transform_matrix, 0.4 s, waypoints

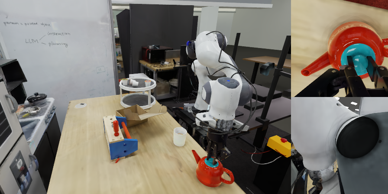R 444 563 99, -1 0 -100, -12 99 0, 26. Camera 904 944 610, -35 -85 -39, -92 38 0
matrix: -0.993 -0.121 -0.006 0.444 -0.121 0.993 -0.001 0.563 0.006 0.000 -1.000 0.099; gripper: 0.026

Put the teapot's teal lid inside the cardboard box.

matrix: -1.000 -0.028 -0.003 0.444 -0.028 1.000 -0.002 0.551 0.003 -0.002 -1.000 0.175; gripper: 0.000
